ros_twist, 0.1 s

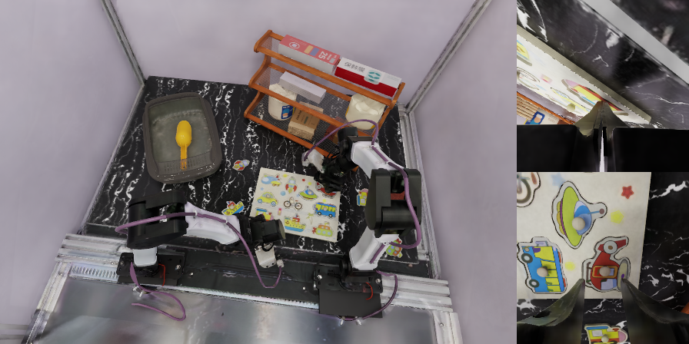R 306 -251 50, 2 38 -92, 99 -13 -4, 34. L 174 -29 15, 43 -26 -87, -36 83 -42, 0. Camera -165 -34 975, 48 3 -88, 6 -100 1

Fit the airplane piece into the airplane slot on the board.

right_twist: {linear: {x: -0.034, y: -0.211, z: 0.025}, angular: {x: -0.21, y: 0.02, z: -1.29}}
right_gripper: {position: 0.035}
left_twist: {linear: {x: 0.000, y: 0.000, z: 0.000}, angular: {x: 0.00, y: 0.00, z: 0.00}}
left_gripper: {position: 0.000}
